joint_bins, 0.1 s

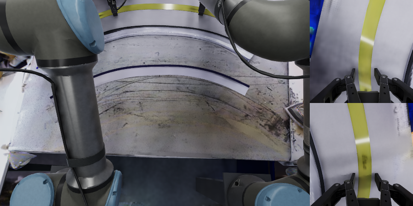R joints -72 -143 -58 -70 89 -57, 802 -179 12, 0 0 -100, 97 -25 0, 54. L joints -86 -140 -65 -64 91 74, 792 236 12, 0 0 -100, -94 -34 0, 54. Camera 75 -4 752, 32 4 -95, 4 -100 -2

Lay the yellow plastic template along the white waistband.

128 128 128 128 128 128 84 128 128 128 128 128 128 83
